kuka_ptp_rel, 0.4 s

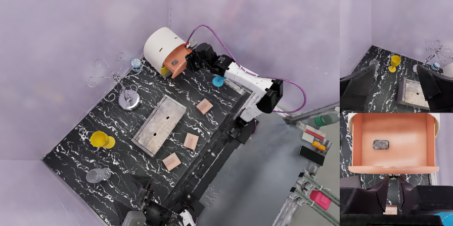R joints -1 91 81 -30 5 5, 440 -325 219, 75 -11 -65, -15 -99 0, 22. L joints -13 51 84 -32 -26 -14, 265 311 479, 98 22 2, 21 -94 26, 91. Camera 207 161 1056, 16 -23 -96, -79 -62 1

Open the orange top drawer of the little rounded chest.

R: PTP_REL {A1 0.56, A2 -3.81, A3 -3.61, A4 -0.22, A5 0.43, A6 0.37}
R: GRIP(0.0)
